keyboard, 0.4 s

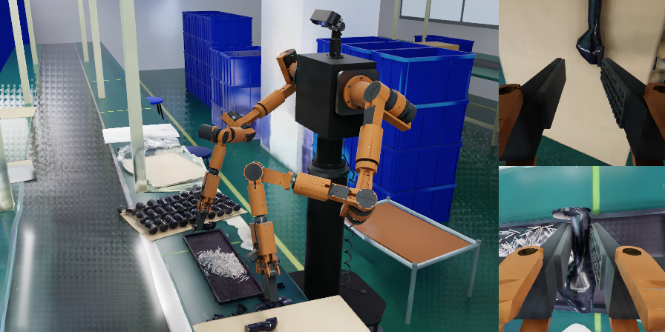R -179 817 1625, -27 92 -29, -30 21 93, 16. L 57 775 1139, 14 91 -38, -31 41 86, 32. Camera 915, 0 34 94, 100 0 0

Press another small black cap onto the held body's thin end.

R> a1 r4 s2 x16
